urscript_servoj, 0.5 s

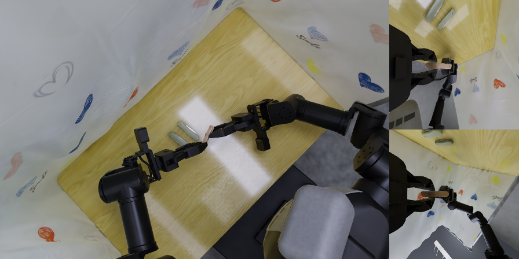R joints -4 -32 27 -80 95 -27 -59, 397 -63 188, 41 84 35, -43 -16 89, 23. L joints -63 27 -67 -65 69 68 -60, 397 -21 195, -39 -85 -36, -43 -18 88, 25. Camera 359 62 1412, 7 -9 -99, -76 -65 0
servoj([-0.0736, -0.5612, 0.4632, -1.4001, 1.6570, -0.4694, -1.0278]) # right
rq_move(191) # right
servoj([-1.1063, 0.4678, -1.1745, -1.1278, 1.2044, 1.1950, -1.0520]) # left
rq_move(186) # left

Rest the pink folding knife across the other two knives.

servoj([-0.0798, -0.5552, 0.4656, -1.3863, 1.6621, -0.4656, -1.0384]) # right
rq_move(128) # right
servoj([-1.1068, 0.4658, -1.1749, -1.1268, 1.2086, 1.1963, -1.0545]) # left
rq_move(246) # left
